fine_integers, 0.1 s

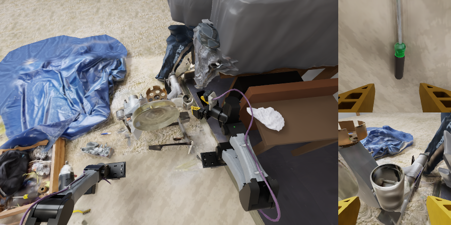R 242 -203 400, 72 64 -27, 65 -76 -4, 73. L -337 323 120, -3 -19 -98, 91 41 -11, 47. Camera -173 -31 1107, 47 -3 -88, -11 -99 -2
24180,-20341,40001,-20664,-7374,-15498,7254,-33716,32325,12028,16486,25764,-2705,4687

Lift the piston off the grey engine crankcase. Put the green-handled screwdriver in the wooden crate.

23723,-19902,40044,-19993,-7999,-15696,7248,-32317,31283,9980,16449,25014,-2493,4714
